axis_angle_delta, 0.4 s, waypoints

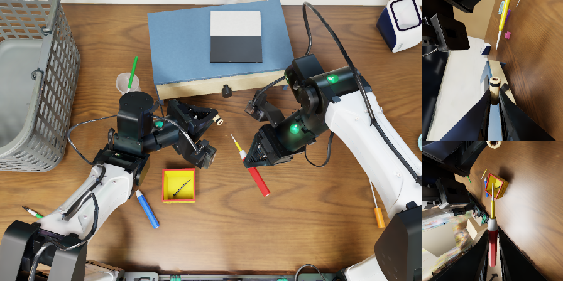R 238 -40 192, -29 64 -71, 36 -61 -70, 14. L 345 41 177, 47 -81 -34, -36 18 -92, 13. Camera 33 39 898, 33 0 -94, 0 -100 0

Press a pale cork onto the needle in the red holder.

right position: 0.0 0.0 0.0; rotation: -0.97 -0.06 -0.25 0.1; gripper: 0.0
left position: -1.6 -0.9 1.3; rotation: 0.01 -0.77 -0.64 13.4; gripper: 0.0
